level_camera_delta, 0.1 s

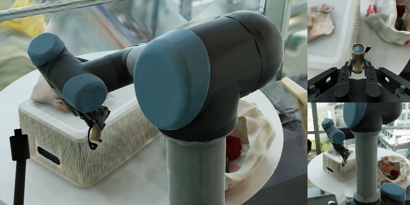R -148 717 1010, 26 90 35, 85 -5 -52, 24. Camera 939, 0 55 84, 100 0 0

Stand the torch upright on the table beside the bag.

R485572439538502482476
